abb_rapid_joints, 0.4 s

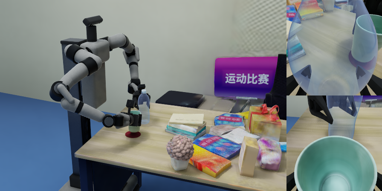R joints 15 74 -15 -120 30 -21 -62, 297 -112 102, -6 95 -31, 100 7 0, 75. L joints -18 70 -72 -128 25 -10 8, 306 25 118, 54 -76 -36, -81 -58 0, 67. Camera 921 -1649 847, -33 88 -34, 94 35 0
T_ROB_R: MoveAbsJ [14.7,73.8,-14.5,-119.8,30.3,-20.9,-61.8], vmax, fine, tool0;
T_ROB_R: g_MoveTo 74.9;
T_ROB_L: MoveAbsJ [-17.6,69.6,-72.1,-127.5,24.7,-9.9,8.1], vmax, fine, tool0;
T_ROB_L: g_MoveTo 66.5;

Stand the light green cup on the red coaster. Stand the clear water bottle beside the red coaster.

T_ROB_R: MoveAbsJ [15.7,70.4,-14.8,-115.0,27.9,-23.8,-66.0], vmax, fine, tool0;
T_ROB_R: g_MoveTo 69.0;
T_ROB_L: MoveAbsJ [-14.8,62.3,-72.3,-124.3,21.4,-7.0,10.9], vmax, fine, tool0;
T_ROB_L: g_MoveTo 61.1;
